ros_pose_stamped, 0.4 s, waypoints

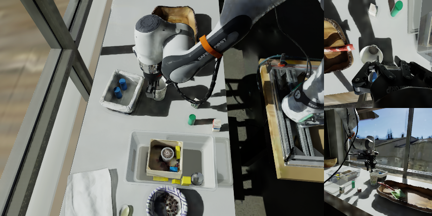R 625 11 136, -2 0 -100, 18 98 -1, 57. Camera 560 485 904, 3 -46 -89, -100 -7 0
pose: {position: {x: 0.6248, y: 0.0112, z: 0.1357}, orientation: {x: -0.091, y: -0.996, z: 0.002, w: 0.011}}
gripper: {position: 0.0574}

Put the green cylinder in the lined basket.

pose: {position: {x: 0.4658, y: 0.0843, z: 0.1198}, orientation: {x: -0.101, y: -0.995, z: 0.002, w: 0.003}}
gripper: {position: 0.0577}
